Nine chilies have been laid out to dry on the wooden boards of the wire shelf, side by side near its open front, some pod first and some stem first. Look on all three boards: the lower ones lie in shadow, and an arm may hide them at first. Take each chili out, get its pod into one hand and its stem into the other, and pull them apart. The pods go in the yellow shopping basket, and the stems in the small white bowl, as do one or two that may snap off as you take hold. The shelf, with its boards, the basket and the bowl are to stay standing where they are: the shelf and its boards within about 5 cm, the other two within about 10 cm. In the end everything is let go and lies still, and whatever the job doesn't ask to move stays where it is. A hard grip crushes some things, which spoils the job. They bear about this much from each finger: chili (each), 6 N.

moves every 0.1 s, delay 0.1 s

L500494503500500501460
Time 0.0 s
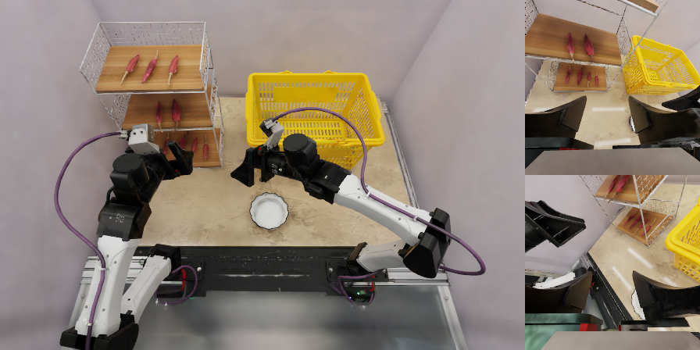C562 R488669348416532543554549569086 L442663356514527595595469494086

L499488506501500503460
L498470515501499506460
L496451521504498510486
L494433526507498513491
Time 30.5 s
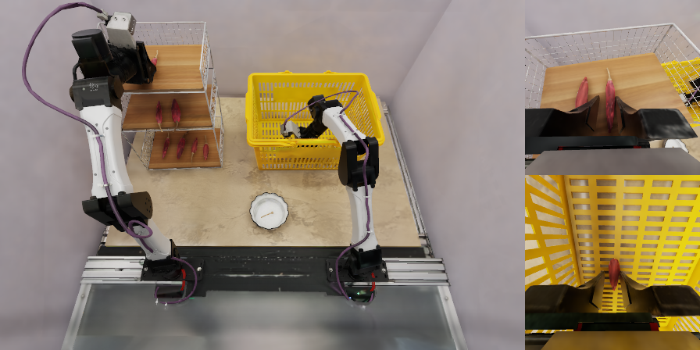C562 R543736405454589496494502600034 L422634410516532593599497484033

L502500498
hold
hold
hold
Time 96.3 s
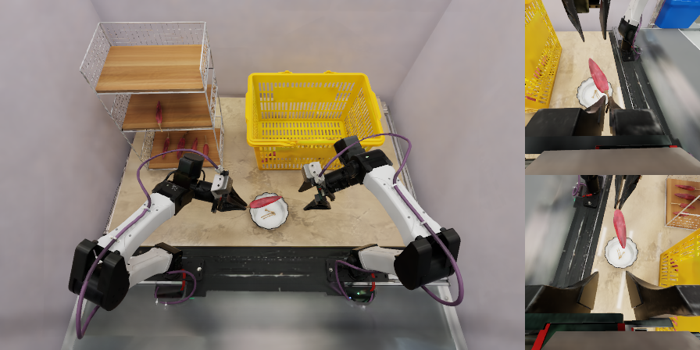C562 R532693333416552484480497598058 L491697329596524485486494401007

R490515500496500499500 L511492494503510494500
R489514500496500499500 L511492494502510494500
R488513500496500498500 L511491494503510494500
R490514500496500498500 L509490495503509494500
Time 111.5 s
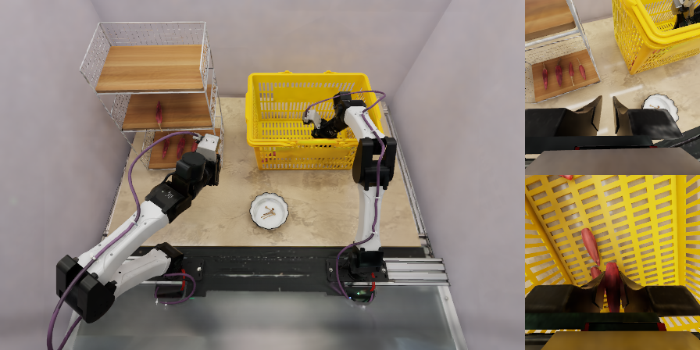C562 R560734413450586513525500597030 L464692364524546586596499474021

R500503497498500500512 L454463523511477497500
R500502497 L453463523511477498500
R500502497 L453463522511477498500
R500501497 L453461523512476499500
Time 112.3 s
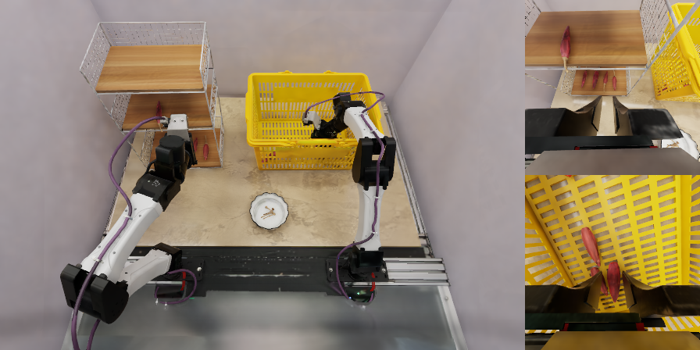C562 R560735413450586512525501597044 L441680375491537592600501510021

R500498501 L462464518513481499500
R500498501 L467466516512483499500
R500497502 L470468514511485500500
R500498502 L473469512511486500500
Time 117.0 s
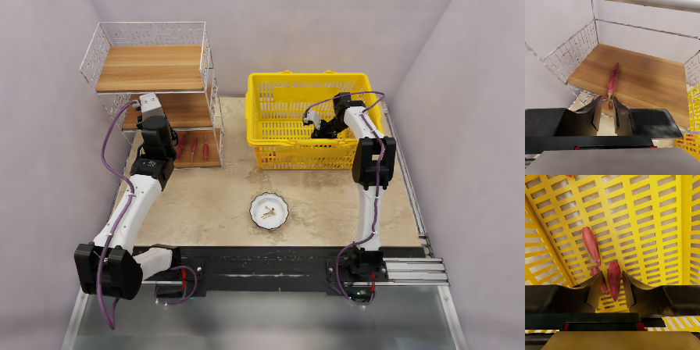C562 R560735413450586512525501597044 L420671388459522589591498542021

L502510504
L501509503
L501506502
hold
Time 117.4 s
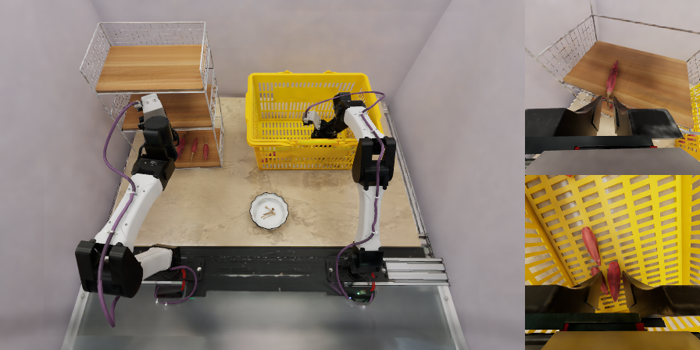C562 R560735413450586512525501597044 L420673389460523588591499542021

hold
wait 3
L500502499
L500503499
L500503500500500500485
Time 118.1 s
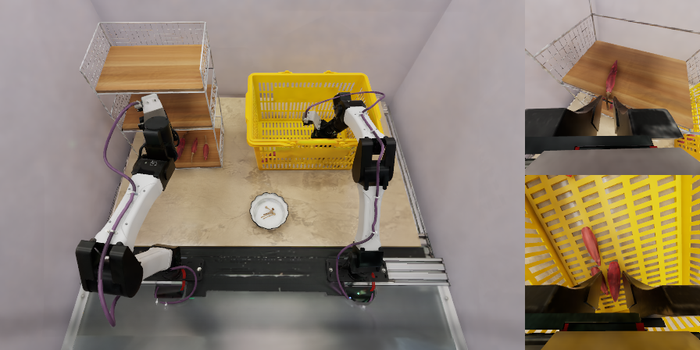C562 R560735413450586512525501597044 L420674389460523589591498541021

L500502499500500500485
L500502499499500500490
hold
hold
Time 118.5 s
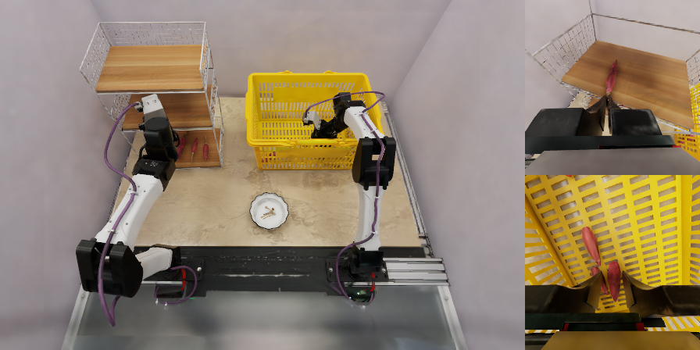C562 R560735413450586512525501597044 L420674389460523589591498541005

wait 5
R497492499500501501500 L499500499
R495485497501501502500 L500498499
R490471495502502505500 L500495497
R486458493502503507500 L501493496
R482446491503504509500 L501490496
R479439489503504511500 L502486494
R477438488503504512500 L503482492
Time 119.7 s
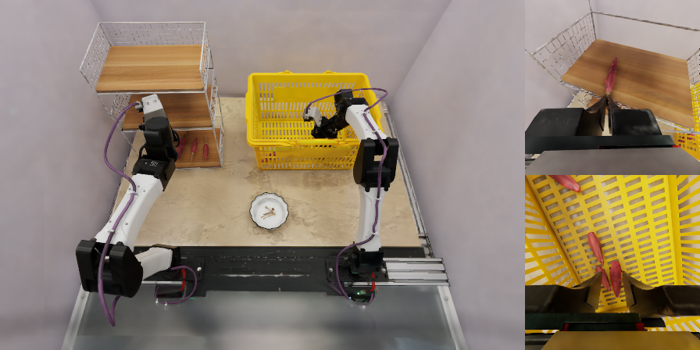C562 R558727412447584514528501596044 L420674389460524588591498541005

R476441487502503512500 L505478491
R481454490502503510500 L505478492503500500500
R481453489502503510500 L507476489505504500500
R481452488502503510500 L510475486506508500500
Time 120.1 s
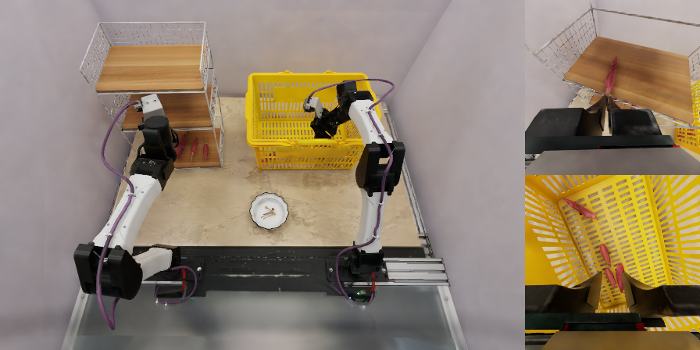C562 R553714410441579518530501595044 L420674387461527588591500541005

R480446486502503511500 L512474483507512500500
R482452488503502509500 L512479487507511501500
R482450487503502510500 L515488486504514502500
R481450485503502510500 L515496486502515503500
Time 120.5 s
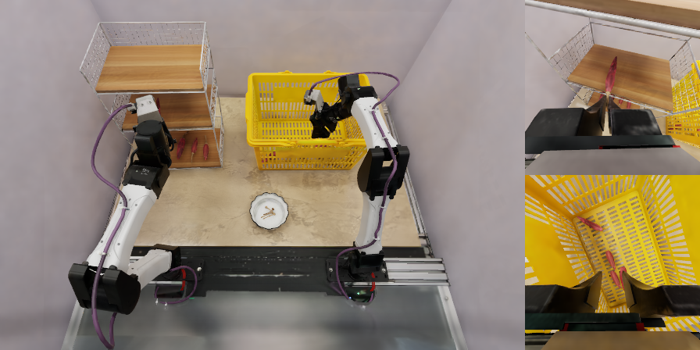C562 R549703407436574521533502594044 L423667382468522592594495534005

R480447483503502511500 L517498483501518503500
R483454485503501509500 L513495486502514503500
R482453482504501510500 L515494483503516503500
R482453479503501510500 L519497481503518504500
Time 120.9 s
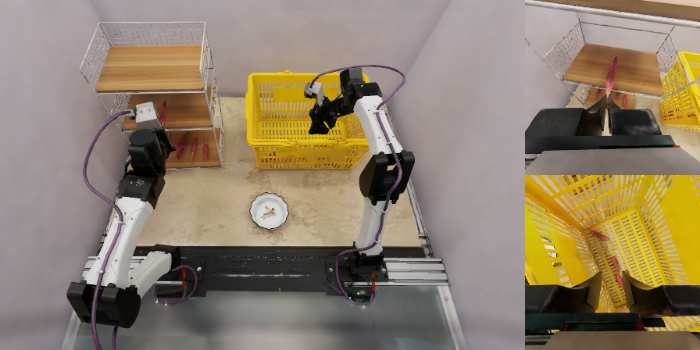C562 R545692404432569523535502594044 L426666377480520596597494522005

R483458479503501509500 L518501481502518504500
R482459475503500509500 L522501475502522504500
R481462471502499509500 L525501472503525504500
R481466467502499509500 L530506469502528504500
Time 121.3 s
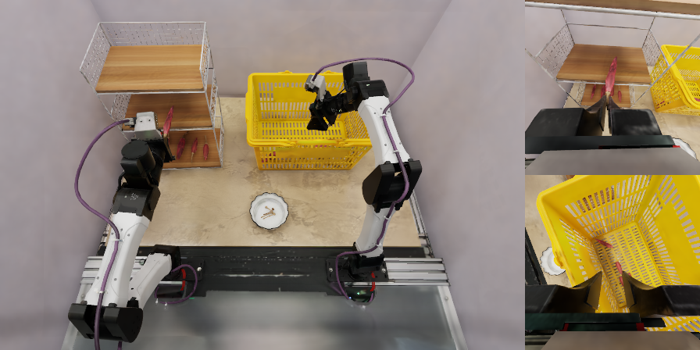C562 R541680399428564527536501593044 L430665371495518598600494506005

R480467464502498509500 L534509467502530504500
R480471461503497508500 L538512471501531505500
R480474461503496508500 L539515474500532505500
R480483459503495507500 L540519480499532505500
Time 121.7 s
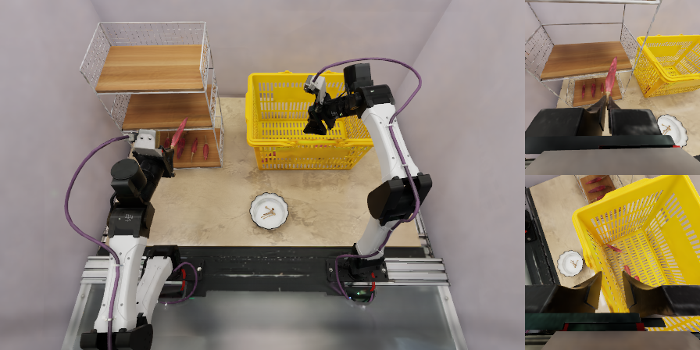C562 R536671388424559526534502594044 L437667361518515597598495483005

R481489458503495506500 L539521483499532505500
R482497458503495505500 L539520485500532505500
R482501459503494505500 L539519487501532505500
R483507462504494504500 L539518489501532505500
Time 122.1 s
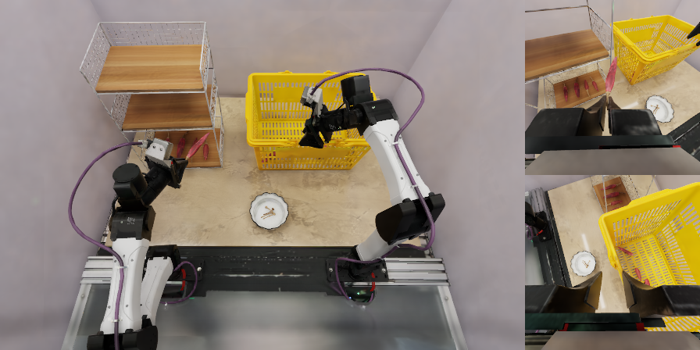C562 R531669375421557523529502596044 L446673357540519590592495460005

R483512465503493504500 L538519492501532504500
R483519468503493503500 L537519493502532504500
R483523472503493503500 L537518492504532503500
R483528476503494503500 L537515491507532503500
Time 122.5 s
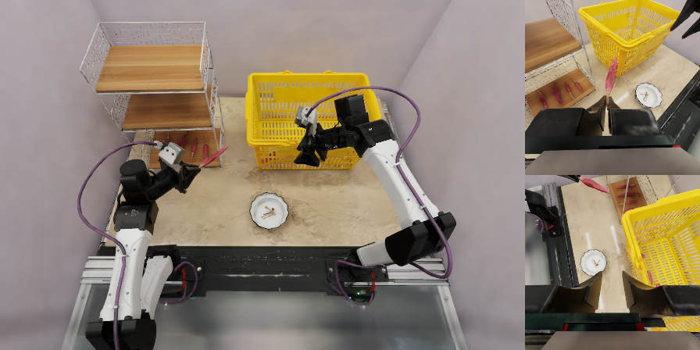C562 R527674360418555517521502598044 L456681354564525573576493436005

R482530479503494503500 L537513490508533502500
R482532483503495503500 L536512490509533501500
R482533486503495503500 L536513490509533500500
R482533490504496503500 L535514488509532499500
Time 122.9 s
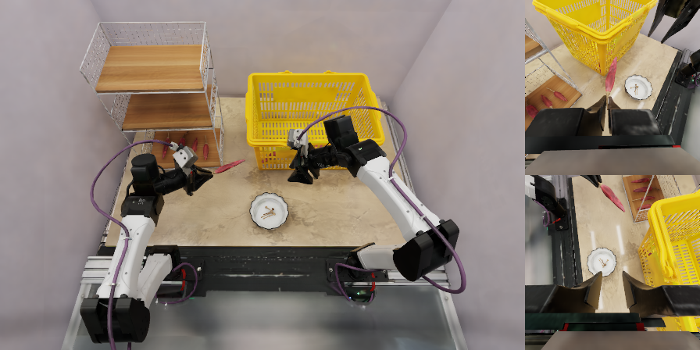C562 R522684351417555509513504599044 L465687352581526553557492418005

R483529493504497502500 L532512488509529498500
R484522496505498502500 L526508489509525498500
R484515500505500502500 L522505489509521497500
R485512502505501502500 L520503490509519497500
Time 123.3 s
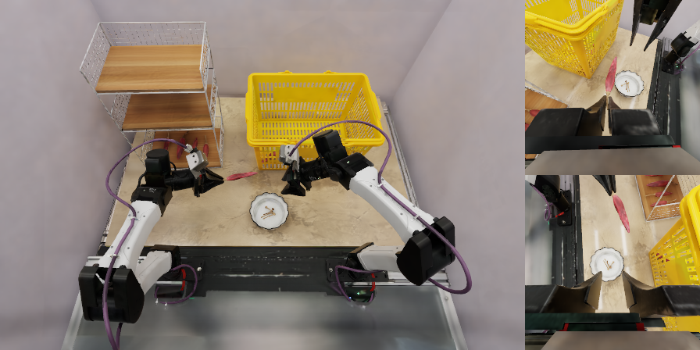C562 R517694346416555504507504600044 L472694351591525534537491407005

R486510502504501502500 L518502490508517497500
R488509503503501502500 L516503491507516497500
R490509503503501501500 L514502491506514497500
R492509504 L512500492506512497500
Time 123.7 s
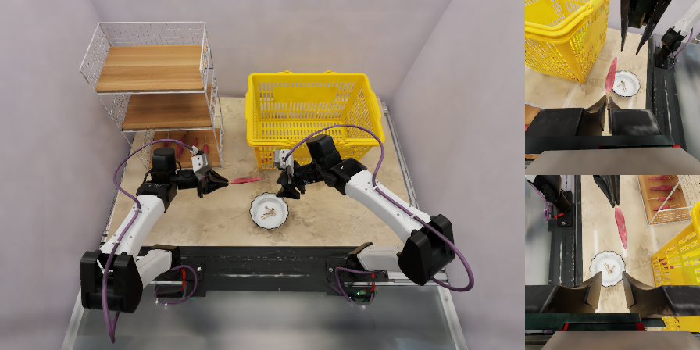C562 R513696344415553504506502600044 L476696350594523523526493404005

R492509504 L512499492506511497500
R491509505 L512499492506511497500
R490510505 L512500492506511497500
R492509505 L511499493505510498500
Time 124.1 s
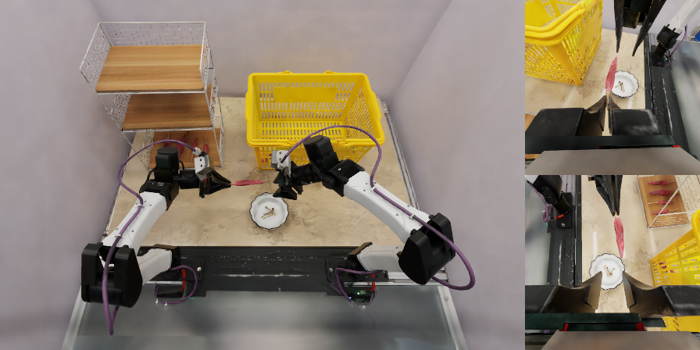C562 R511696344415553504505501600044 L478697349596522518520493402005

R495508505 L509498493505509498500
R497506506 L507496494505507498500
R498506506 L506495494505507498500
R498506505 L506494494504506498500
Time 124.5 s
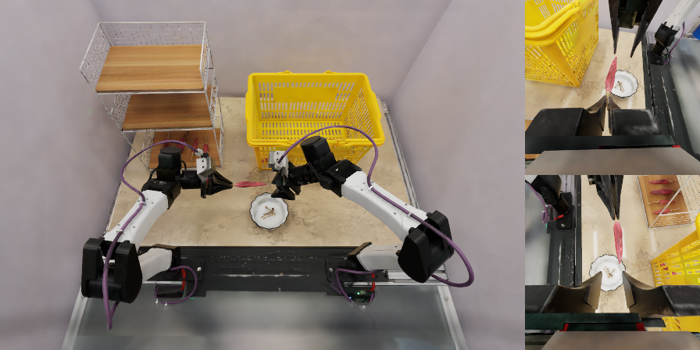C562 R510697344415553504505501600044 L479698349596521516517494402005

R498506505 L506494494504506498500
R499506504 L505495495503505498500
R499506502 L503496497502503498500
R500505501 L502497499
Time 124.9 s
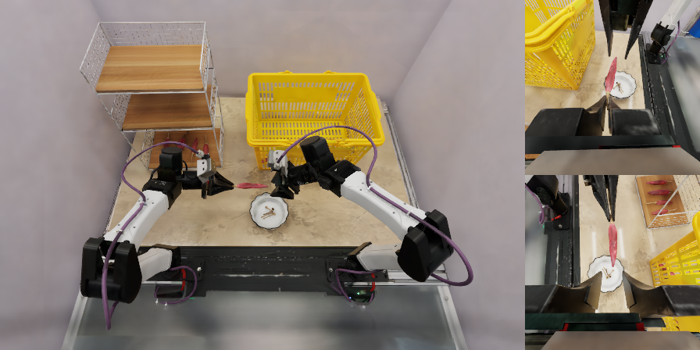C562 R509697345415553506507500600044 L480697347597520512513497401005

R500502500 L501498501
hold
hold
hold
